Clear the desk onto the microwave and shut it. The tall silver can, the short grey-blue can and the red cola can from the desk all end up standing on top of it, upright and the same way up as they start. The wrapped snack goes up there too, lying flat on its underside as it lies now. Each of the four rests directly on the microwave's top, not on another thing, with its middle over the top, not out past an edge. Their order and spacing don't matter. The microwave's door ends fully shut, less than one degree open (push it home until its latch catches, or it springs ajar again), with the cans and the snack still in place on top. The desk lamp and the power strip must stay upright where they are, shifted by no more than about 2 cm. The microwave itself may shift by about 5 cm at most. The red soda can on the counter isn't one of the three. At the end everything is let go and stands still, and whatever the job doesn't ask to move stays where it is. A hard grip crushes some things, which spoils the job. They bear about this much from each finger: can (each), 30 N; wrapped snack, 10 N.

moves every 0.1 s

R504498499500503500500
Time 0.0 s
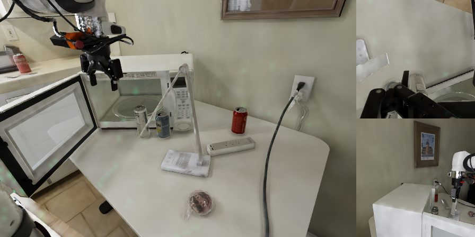C530 R430556401491600500409491541089e400453292

R509496499500505500500
R522491497499513499500
R534485496499519499500
R550476494498527498500
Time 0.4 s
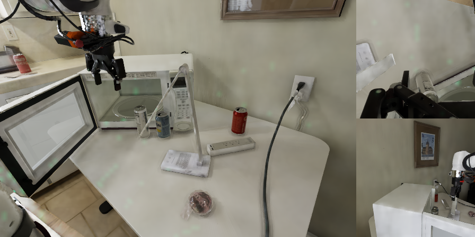C530 R435555401491600502415491552089e400453292

R561469491497533497500
R568465489496538497500
R570464488495540498500
R570465488495541498500
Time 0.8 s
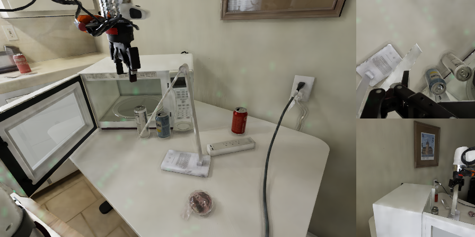C530 R454546397494600503441494580089e400453293

R570466488495541498500
R570467488495541498500
R570468488495541498500
R570469488495541498500
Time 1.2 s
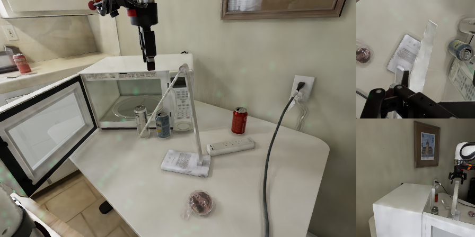C530 R475537393497600503479496598089e403453297

R569469487495540499500
R562472489496536499500
R555475490496532499500
R541481493496524499500
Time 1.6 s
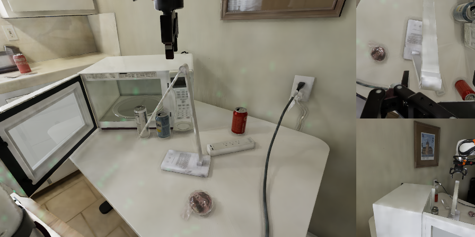C530 R492529389499600503514497599089e407453301

R529486495496517500500
R517491497497510500500
R510494498497506500500
R506495498497503500500
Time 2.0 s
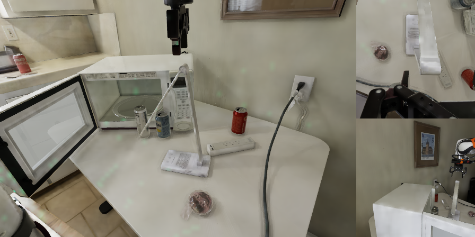C530 R497528389500600502524498597089e410453304

R504495497497502500500
R504495497497502500500
R504495497497501500500
R503496498
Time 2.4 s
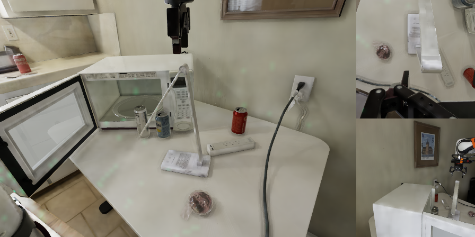C530 R497527388500600501525499597089e410453304

R503498499
hold
hold
hold
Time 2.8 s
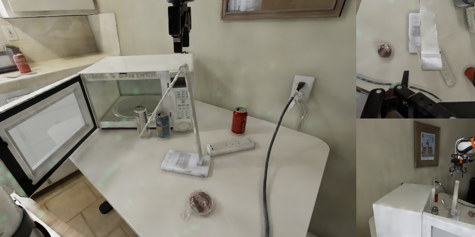C530 R498526388500600499525501597089e411453305

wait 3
R499506498500501500500
R499512497
R499525496
R499537495501502500500
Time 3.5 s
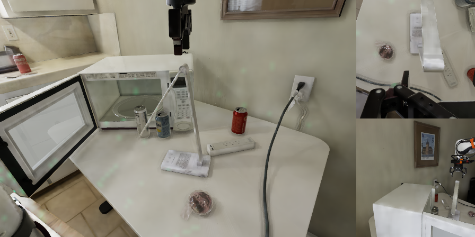C530 R498529387499600498526502596089e412453305

R500541497
R500540498
R499532499
R499524500502500498500
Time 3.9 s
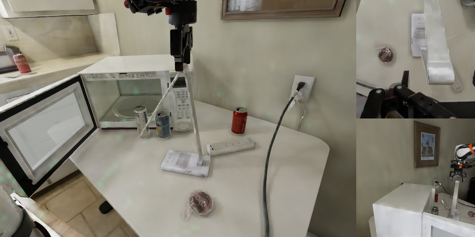C530 R498539386498600498527503596089e413453306

R499515500502500498460
R499509501503500498460
R500506501503500498460
R500505501503500498460
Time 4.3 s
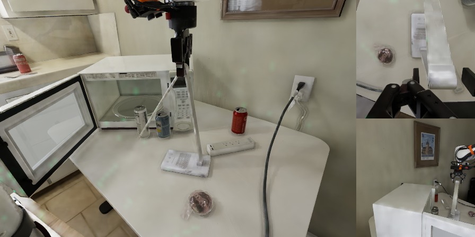C530 R498541386498600498527503596059e413453306

R499505501502500498460
R499505501502500498460
R498504500502500498460
R498501499502500498466e495499495
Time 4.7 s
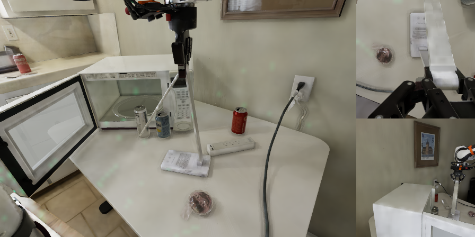C530 R498542387499600498527502596034e413453306

R498501499502500498466
R498501500502500499466
R498501500
R498501501
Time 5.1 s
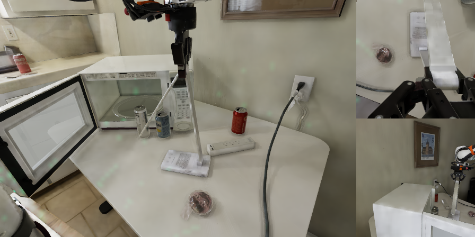C530 R498542386499600499527501596034e412453306

R498501501
R499501502
R499499502
R499498502
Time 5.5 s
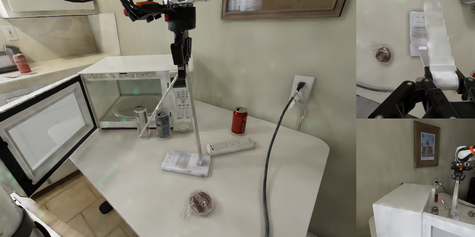C530 R498542386500600500527500596034e411453305

R499496502
R499495502
R499495502
R499495502
R499495502
R499495502
R499495502
R499495502
R499495502
R499495502
R499494502
R499492501
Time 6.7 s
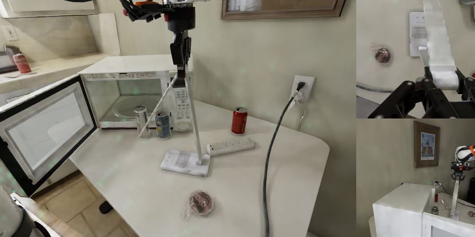C530 R498542387500600500527500596034e411453305

R500492500
R501492500499498500490
R502493499499495500490
R502494499499491500490
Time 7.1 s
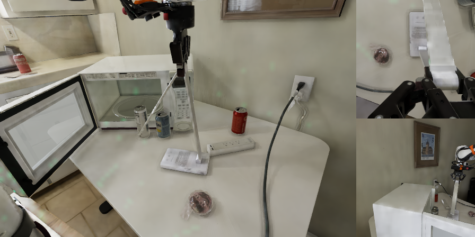C530 R497541387500600501525499597034e411453305

R502495500499487500490
R502495500499484500490
R502495501499481500490
R503495502499479500490
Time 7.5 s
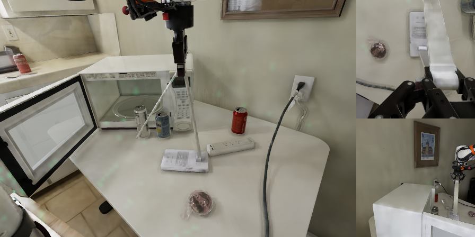C530 R497541388500600501510499599034e411453305

R504495502499477500490
R505496503499476500490
R505496503499476500490
R506497504499476500490
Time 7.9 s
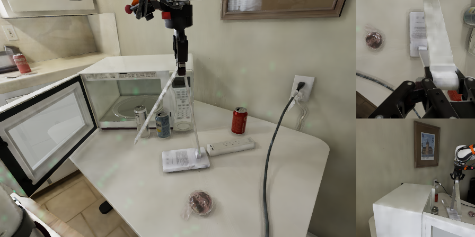C530 R496540389500600501487499599034e411453305

R506497505499478500490
R506498505499479500490
R507498505499482500490
R507498505498485500490
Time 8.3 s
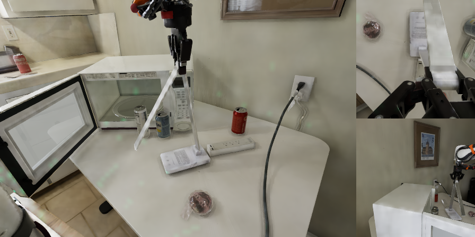C530 R496540390500600501467499595034e411453305

R508498504498489501490
R508499503498492501490
R508499502498494501490
R507498501498496501490
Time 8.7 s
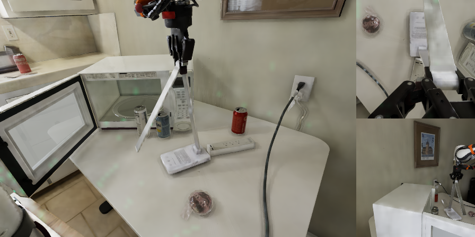C530 R496540391500600501461499592034e412453305

R506498500
R506498500
R506498500
R505498500
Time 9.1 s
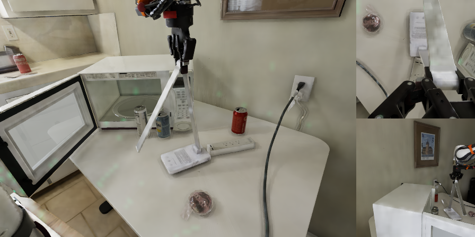C530 R497540391500600501459499591034e413453306

R504499500
R502499500
hold
hold
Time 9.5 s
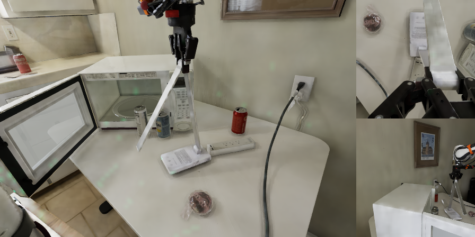C530 R498540391499600500459500591034e414453307

hold
R500500498
R500500498
R501501497
R501503496
R501504495
R501506495
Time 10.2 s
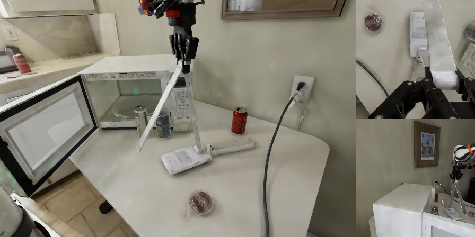C530 R498540391499600499459500591034e414454307

R500507496
R500508497
R499508497
R499508497
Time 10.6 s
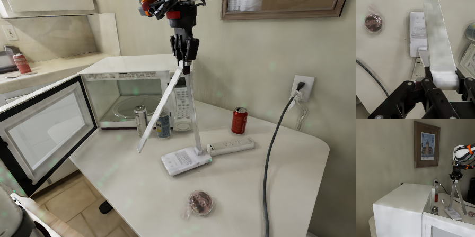C530 R499540390499600499459500591034e414454308

R499507497
R499506498
R499505498501500499540
R499505498501500499540
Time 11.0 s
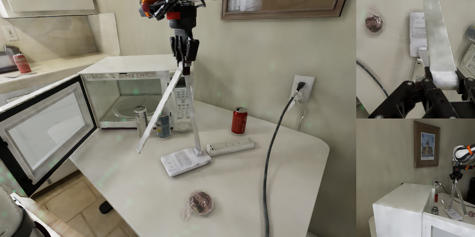C530 R499541390499600499459501591038e414454308

R500504498501500498540
R499505498501500499540
R498501497501500499536
R498497497500500500526
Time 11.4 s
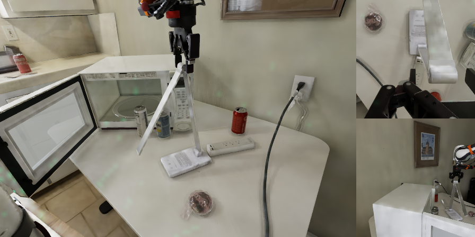C530 R499540390500600500459500591077e413453306

R496481496500500500516
R495467494500500500507
R490464489
R486466484
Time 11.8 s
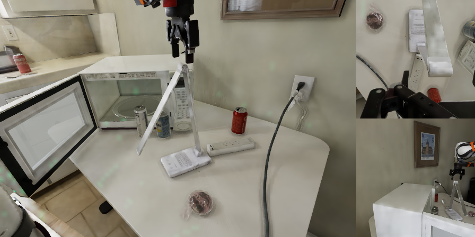C530 R497532389502600502459499591088e411453303

R482482476
R479498469498501502500
R479519453498503502500
R480535439498506503500
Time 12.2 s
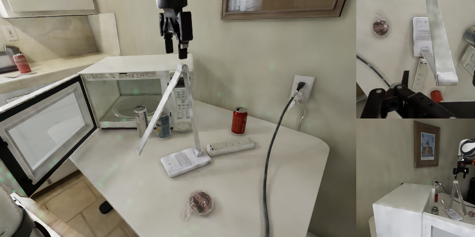C530 R493530380501600501460500592088e405453297

R489547430499510502500
R497554428500513500500
R507561436500516499500
R513566446500518499500
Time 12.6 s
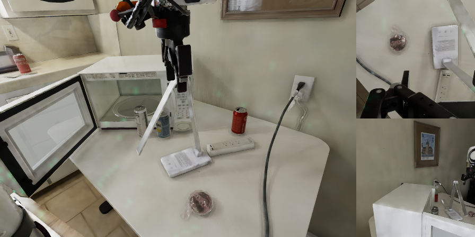C530 R493546360500600500471500596088e399453290

R519573460500519498500
R524579470500519498500
R525585476499517497500
R525589479499514496500
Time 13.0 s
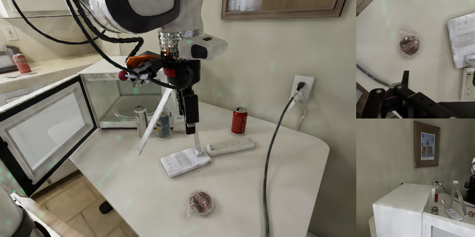C530 R499568350503600502487499599088e403453293

R522590479498511495500
R518591477499509494500
R515582478499507494500
R512573479499505494500
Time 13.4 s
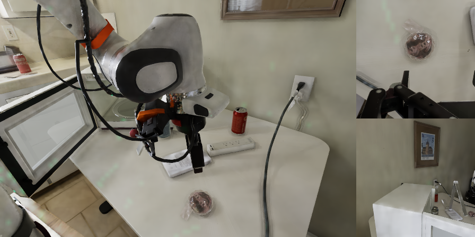C530 R504592344511599502493499600088e416454302

R510554484499504496500
R508539488499504497500
R507523492499504499500
R506512494499503499500
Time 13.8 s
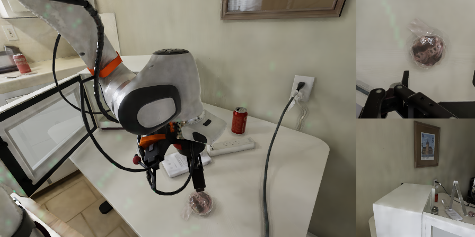C530 R505604342514599501493500600088e425456308

R505506496499503500500
R505504496500503500500
R505504496500504500500
R504504496500504500500
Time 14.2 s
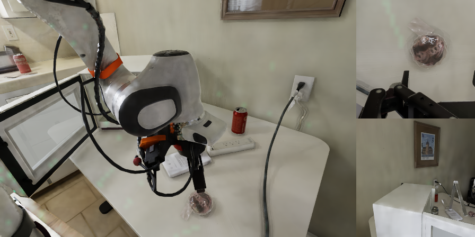C530 R505604341514599501494500600088e426456309

R504504496499503500500
R503504498
R502503500
R503501501
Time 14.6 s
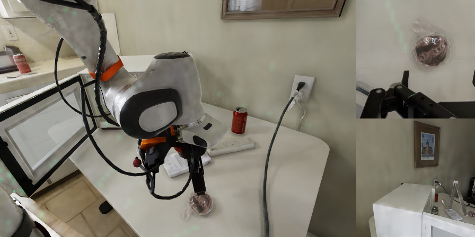C530 R505605340514599500496500600088e427456309

R503500501
R502499501
hold
hold
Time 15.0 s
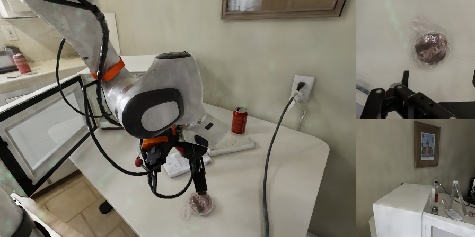C530 R506605340515599500496500600088e427456309

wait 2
R499506500
R500512500500500501500
R502529499500500502500
R505543499
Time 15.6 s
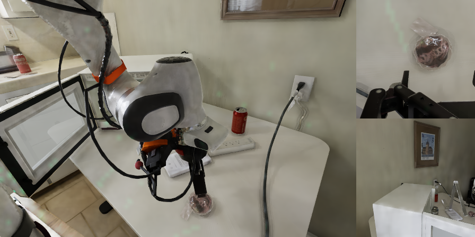C530 R506608340514599500497500600088e430458311

R506551500501499502500
R507554500
R507547500
R508539500
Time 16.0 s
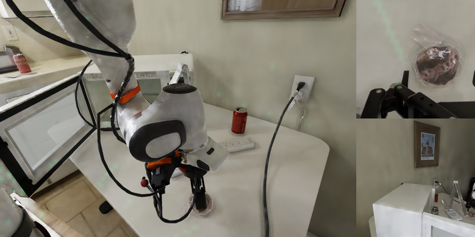C530 R506622340512599500497500600088e442464318

R507529500
R507522500
R506515500
R505510500
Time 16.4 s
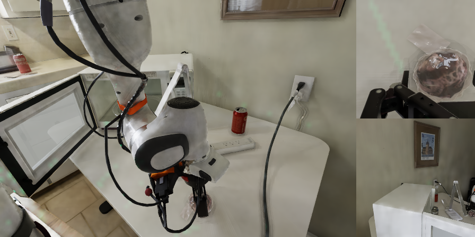C530 R507629340511599500497500600088e449469321

R504505500500498499472
R503502499500498499472
R502500499500499499475
R502500499500499499486
